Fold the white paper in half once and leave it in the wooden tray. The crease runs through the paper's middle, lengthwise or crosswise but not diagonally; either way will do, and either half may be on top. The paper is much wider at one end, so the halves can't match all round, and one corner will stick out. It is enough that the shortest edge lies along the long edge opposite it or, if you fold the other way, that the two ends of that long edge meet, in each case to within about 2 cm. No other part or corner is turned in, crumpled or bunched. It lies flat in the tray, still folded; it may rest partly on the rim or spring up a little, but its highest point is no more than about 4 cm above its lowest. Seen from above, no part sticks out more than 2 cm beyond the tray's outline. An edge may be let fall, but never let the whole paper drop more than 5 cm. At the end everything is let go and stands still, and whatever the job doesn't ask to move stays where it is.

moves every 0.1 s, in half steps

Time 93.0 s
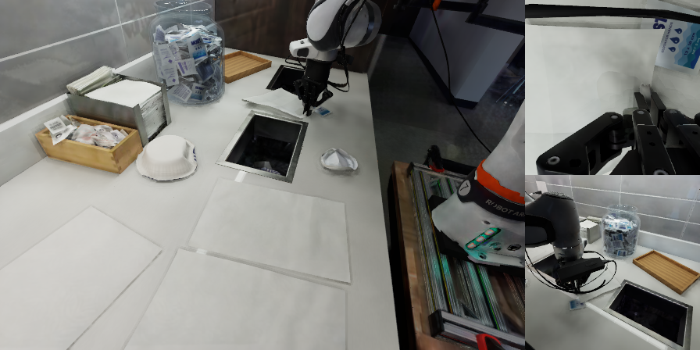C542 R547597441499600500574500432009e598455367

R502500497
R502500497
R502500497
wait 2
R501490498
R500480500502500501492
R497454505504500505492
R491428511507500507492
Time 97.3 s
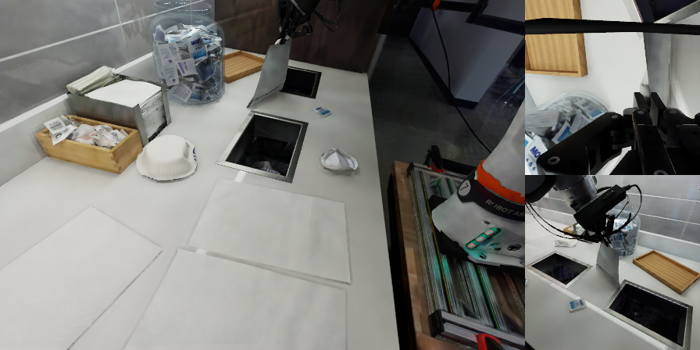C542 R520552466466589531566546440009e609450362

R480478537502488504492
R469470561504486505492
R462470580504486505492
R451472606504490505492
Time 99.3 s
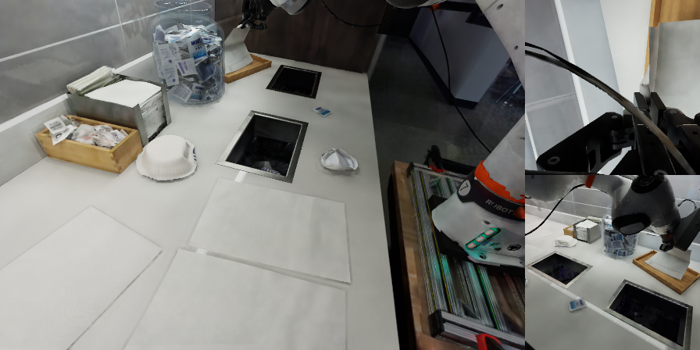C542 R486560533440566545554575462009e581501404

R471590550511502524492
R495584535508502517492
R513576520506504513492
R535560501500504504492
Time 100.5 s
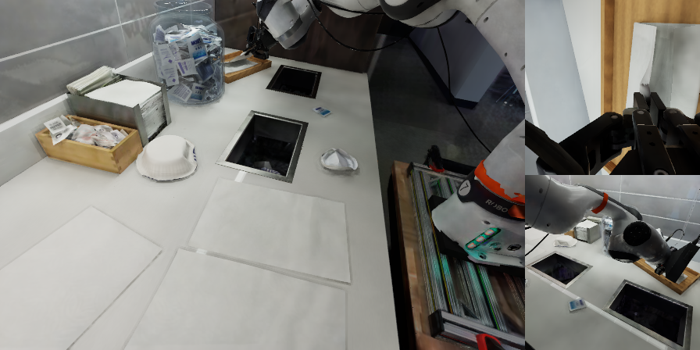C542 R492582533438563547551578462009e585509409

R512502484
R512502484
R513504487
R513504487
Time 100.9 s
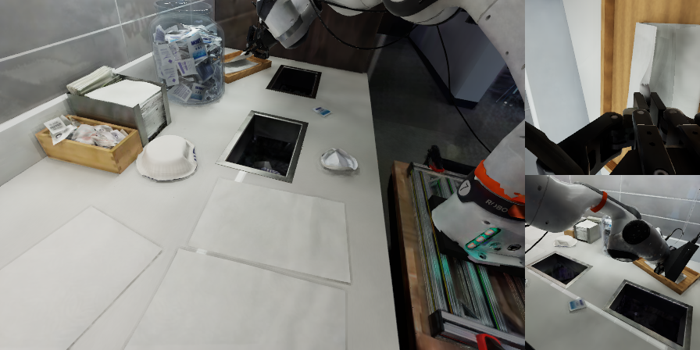C542 R492582532438563547551577463009e586507409

R511506490
R509506494
R505506496
R501504498
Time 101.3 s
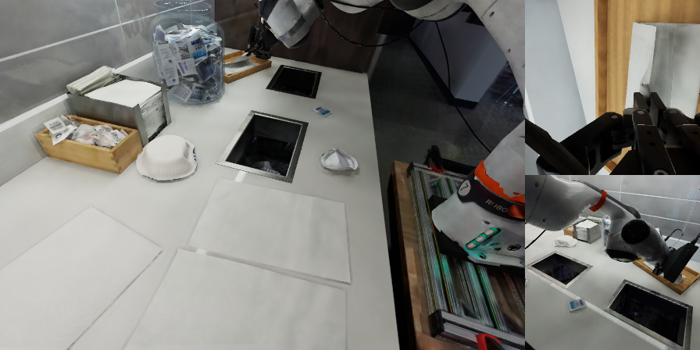C542 R493582531439565546552576461009e587505409

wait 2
R498500503
R498500503
R498500503
R498500503
R498500503
R498500503
R498500503
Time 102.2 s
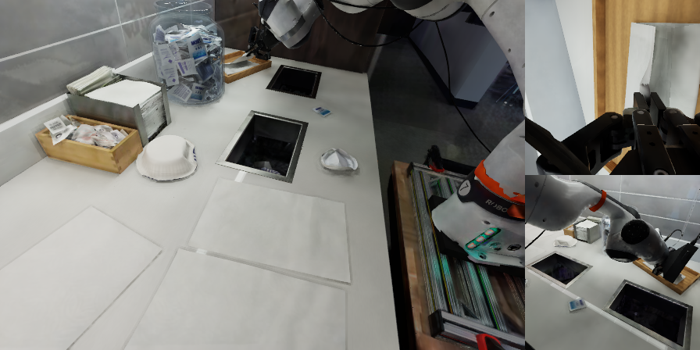C542 R493583531439565546551576460009e587505409

R498500503500500500518
R498500503500500500518
R498500503500500500517
R498500503500500500509
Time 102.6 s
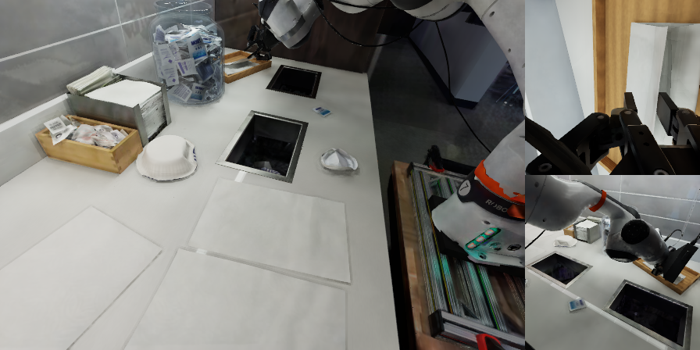C542 R493582531439565546551576460026e587505409

R498500503
R498500503
hold
hold
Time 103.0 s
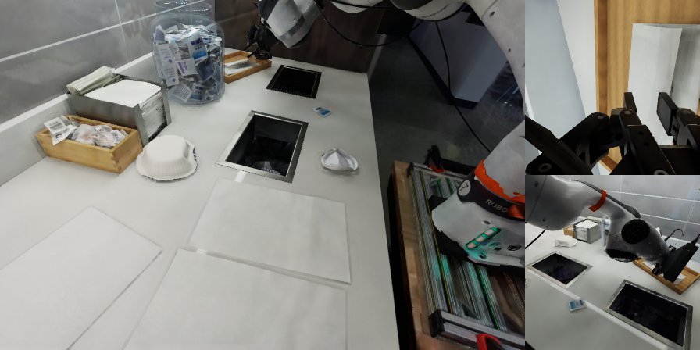C542 R493582531439565546551576460027e587505409

R497504501
R497504501
R496504500
R503498495498498499500
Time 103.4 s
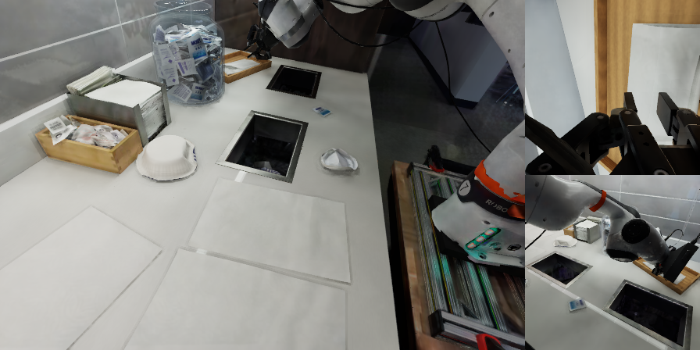C542 R493582531439565546551576460027e587505409

R510490492498498496500
R527472479494498491506
R544454466491500488506
R564434446487500483513
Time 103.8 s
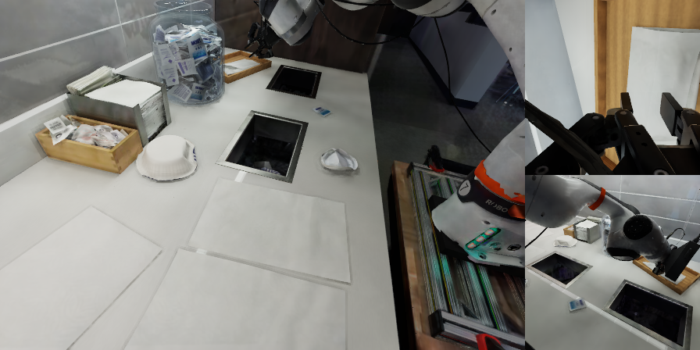C542 R495580531441567545554574460033e587502408

R584424425482500479508e545348450
R593428414482500479514e552344443
R599436409481500481507
R588456416483500485508
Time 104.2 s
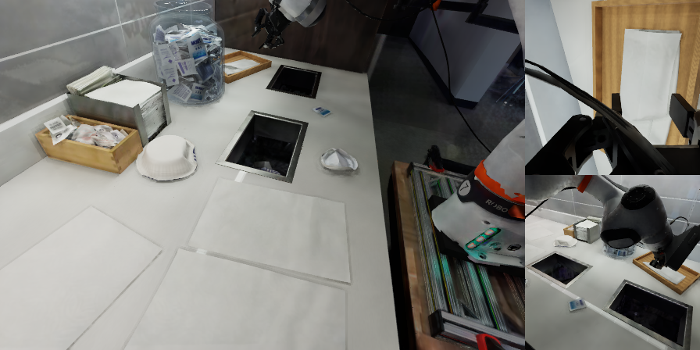C542 R504569526447574541559567456048e590488403

R573472425489498488500
R551488440491498492500
R535498451494498494500
R527502460495498497500
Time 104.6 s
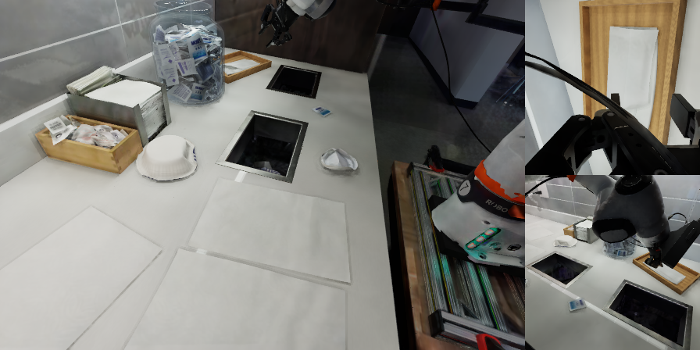C542 R509567521449577539561564454050e593480400

R523502467
R520498472
R519494474
R516494475
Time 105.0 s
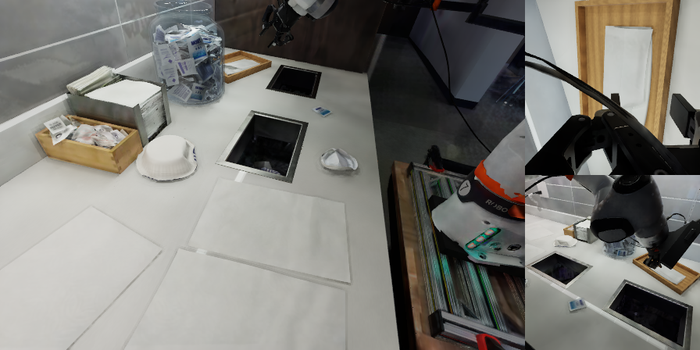C542 R510566520449577538561564453050e594479399

R510500476
R507508481
R505512489
R501512498
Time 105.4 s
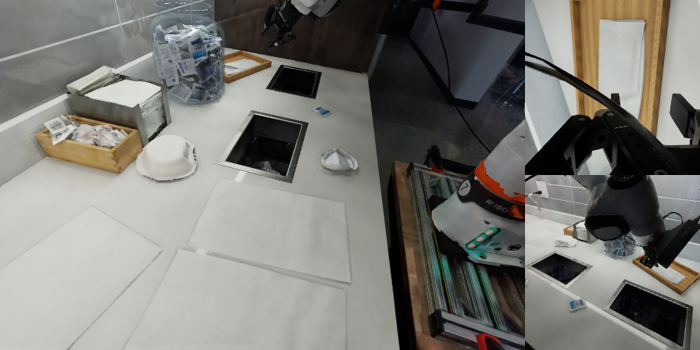C542 R511566516449578537562563452050e596476398

R500508504
R497502508
R496500510
R496500510
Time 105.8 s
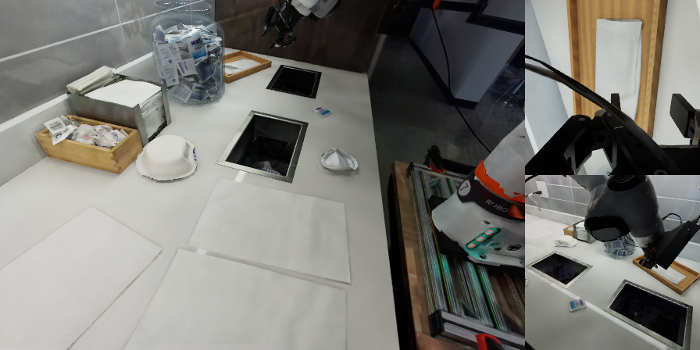C542 R512566516449578537562562453050e596476398

R495500508
R495500508
R496502507
R496502507
R496502507
R494502506
R494502506
R495500504
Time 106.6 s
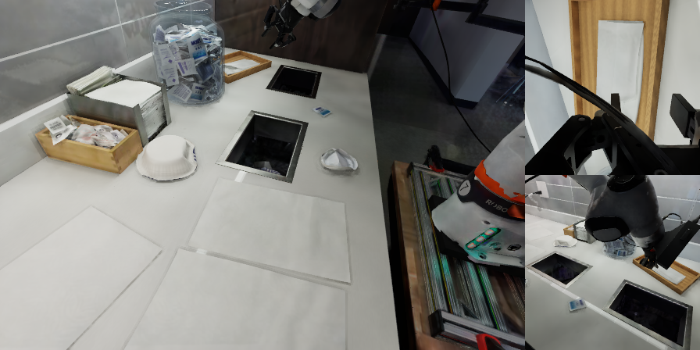C542 R511566517449578537562563453050e595477398

R498500503
hold
hold
hold
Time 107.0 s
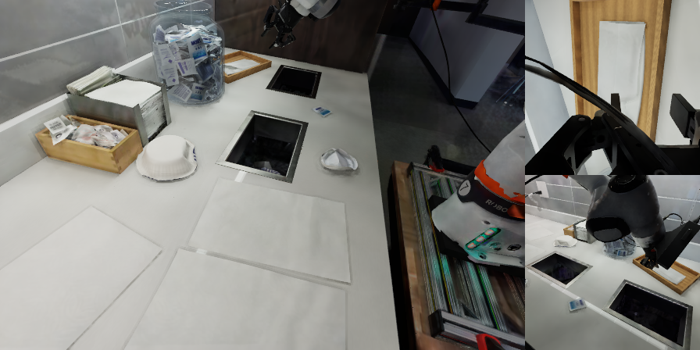C542 R511566517449578537562563453050e595477398

hold
hold
hold
hold
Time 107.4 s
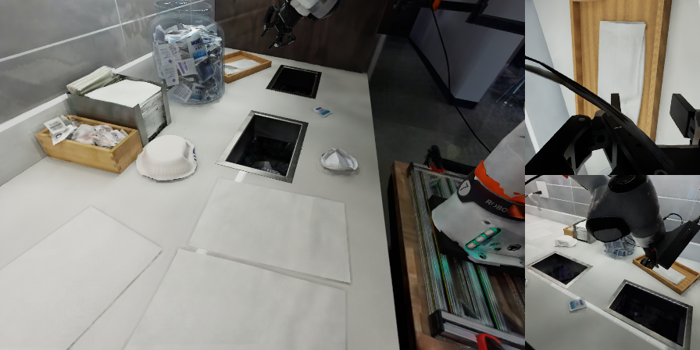C542 R511566517449578537562563453050e595477398

done
